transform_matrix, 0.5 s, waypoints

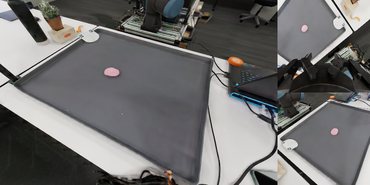R 332 -37 351, 1 -1 -100, -67 -74 0, 85. Camera 921 311 408, -55 -24 -80, -43 90 3
matrix: 0.741 -0.672 0.009 0.332 -0.672 -0.741 -0.012 -0.037 0.015 0.003 -1.000 0.351; gripper: 0.085

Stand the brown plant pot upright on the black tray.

matrix: 0.708 -0.706 0.037 0.373 -0.698 -0.706 -0.121 -0.087 0.112 0.060 -0.992 0.335
